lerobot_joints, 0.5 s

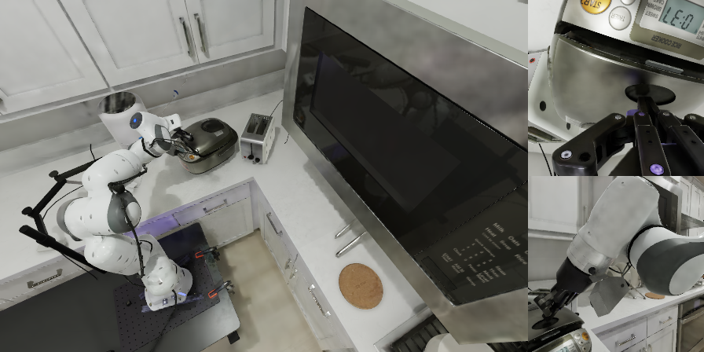R joints 12 -10 49 -125 -24 150 46, 336 542 234, 53 32 -79, -54 84 -3, 0. Camera 245 -450 1136, 27 52 -81, 88 -47 -1
{"j1.pos": 11.8, "j2.pos": -10.2, "j3.pos": 48.7, "j4.pos": -125.4, "j5.pos": -24.1, "j6.pos": 149.7, "j7.pos": 45.6, "grip.pos": 0}

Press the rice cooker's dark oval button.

{"j1.pos": 21.8, "j2.pos": -21.5, "j3.pos": 41.9, "j4.pos": -130.6, "j5.pos": -6.8, "j6.pos": 144.3, "j7.pos": 34.8, "grip.pos": 0}
